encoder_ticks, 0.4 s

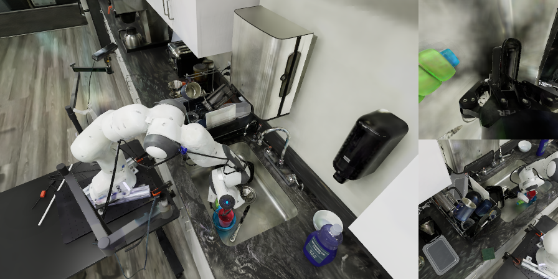R joints -53 54 14 -109 68 139 -63, 521 -226 49, 52 55 -66, 47 46 75, 41. Camera 8 -813 1172, 37 59 -71, 85 -53 0
1450,2665,2212,804,2816,3631,1333,41

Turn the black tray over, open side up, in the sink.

1455,2696,2231,829,2826,3654,1326,40
